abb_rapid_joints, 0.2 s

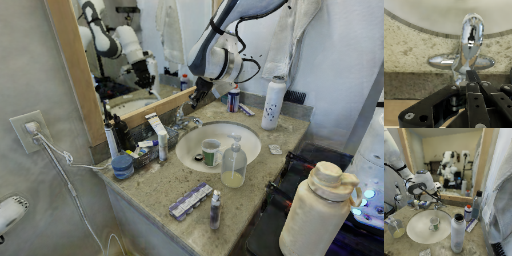R joints 2 24 -4 -128 40 178 -42, 635 -73 129, 43 -2 -90, 0 100 -2, 0. Camera 127 584 497, 54 -68 -50, -79 -62 -1
MoveAbsJ [2.3,24.0,-4.3,-127.7,39.6,177.9,-42.2], vmax, fine, tool0;
g_MoveTo 0.3;

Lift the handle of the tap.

MoveAbsJ [8.0,16.9,-11.1,-130.4,34.6,172.8,-36.6], vmax, fine, tool0;
g_MoveTo 0.5;
